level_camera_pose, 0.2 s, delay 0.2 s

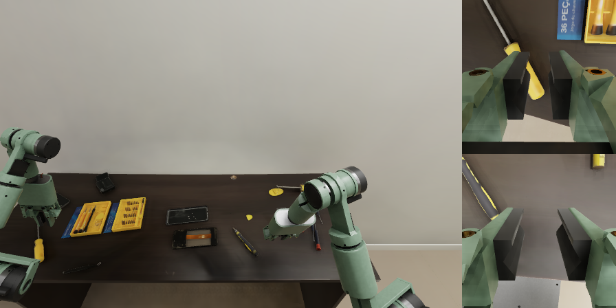R 150 624 394, -4 94 33, 100 1 9, 25. L -613 626 447, -23 97 -4, 96 23 14, 14. Base. Camera 737, 0 61 80, 100 -1 0
R537656348496594533600501509025 L347657362477597496596523514014 B500500500

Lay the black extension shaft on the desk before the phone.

R537656348496594533600501509024 B519492500
